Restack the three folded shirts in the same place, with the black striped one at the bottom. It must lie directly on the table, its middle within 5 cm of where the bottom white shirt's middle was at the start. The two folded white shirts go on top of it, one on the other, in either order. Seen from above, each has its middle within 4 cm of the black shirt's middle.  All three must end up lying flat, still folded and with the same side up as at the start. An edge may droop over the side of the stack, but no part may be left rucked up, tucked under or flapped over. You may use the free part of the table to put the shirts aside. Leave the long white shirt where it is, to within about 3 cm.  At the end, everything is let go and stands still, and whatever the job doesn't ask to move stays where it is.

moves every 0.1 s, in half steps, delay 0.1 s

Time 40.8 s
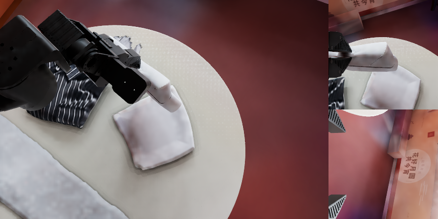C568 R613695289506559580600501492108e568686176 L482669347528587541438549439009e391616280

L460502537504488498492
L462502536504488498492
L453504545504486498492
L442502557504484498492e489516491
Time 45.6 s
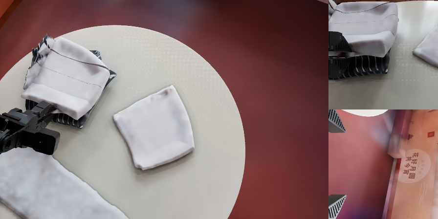C568 R613695289506559580600501492108e568686176 L422719339515578561471563428011e366619247

L497500494498500500511
L499500494498500500506
L498500496
L500502496
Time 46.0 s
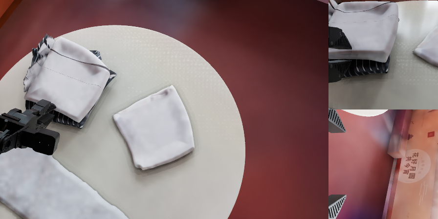C568 R613695289506559580600501492108e568686176 L422719338515578561471562427023e366619246

L498504496
L498504496
L498502496
L498502496
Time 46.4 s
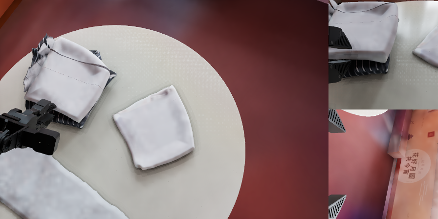C568 R613695289506559580600501492108e568686176 L422719338515578561471562427023e366619246

hold
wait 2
L498484498496498498506
L496468496494494497506
L507442505489486493513
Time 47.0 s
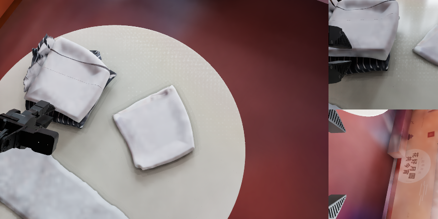C568 R613695289506559580600501492108e568686176 L421718337514580559472560425026e366619246

L519432508481482492511
L547444521481482492510
L567466527483480492505
L562482519487486491500
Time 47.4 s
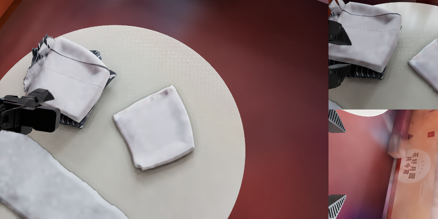C568 R613695289506559580600501492108e568686176 L426709338511587548486549414038e367619249

L559486522487486493500
L559494524483482494500
L571492524483484492500
L565492527483482492500
